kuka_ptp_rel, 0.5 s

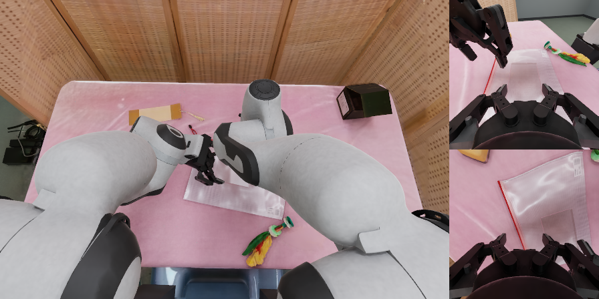R joints 25 24 -10 -121 6 143 84, 560 -96 80, -1 0 -100, -88 47 0, 85. L joints -20 28 7 -125 -73 123 101, 479 -11 57, -14 -75 -65, -98 18 1, 81. Camera 233 -13 862, 37 0 -93, 3 -100 1

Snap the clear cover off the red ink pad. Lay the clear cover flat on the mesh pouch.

R: PTP_REL {A1 -4.48, A2 -2.52, A3 -2.47, A4 -4.34, A5 1.11, A6 1.71, A7 -2.41}
R: GRIP(85.0)
L: PTP_REL {A1 -0.09, A2 4.25, A3 -1.48, A4 1.34, A5 -3.06, A6 1.70, A7 3.09}
L: GRIP(65.0)
